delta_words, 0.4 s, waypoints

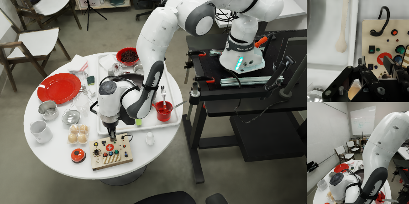R -211 997 596, -10 100 -2, 26 0 -97, 44. Camera 1072, -1 78 63, 100 1 0

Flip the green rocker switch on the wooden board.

R right 2 down 28 tipaway 0 close 44
